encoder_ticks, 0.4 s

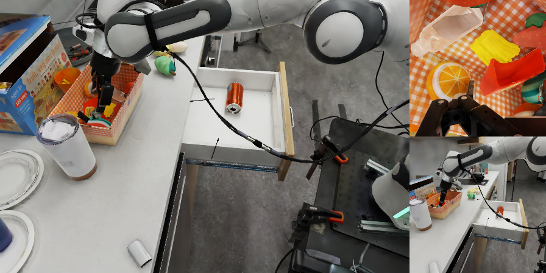R joints -8 61 23 -54 -3 131 -45, 860 128 255, 29 32 -90, -74 67 0, 81. Camera 341 538 809, 26 -58 -77, -91 -40 0
1960,2739,2314,1439,2019,3536,1536,81

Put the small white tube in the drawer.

1930,2640,2320,1329,2027,3543,1561,52
